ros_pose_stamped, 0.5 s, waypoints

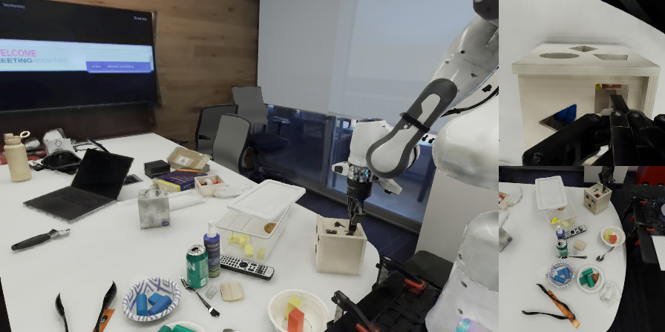R 375 -231 155, 0 1 -100, -69 73 1, 0. Camera -38 571 649, 71 -62 -33, -65 -76 2
pose: {position: {x: 0.3746, y: -0.2312, z: 0.1551}, orientation: {x: -0.369, y: 0.929, z: 0.006, w: 0.001}}
gripper: {position: 0.0002}

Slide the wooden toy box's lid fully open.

pose: {position: {x: 0.3761, y: -0.2309, z: 0.1271}, orientation: {x: -0.358, y: 0.934, z: 0.004, w: -0.001}}
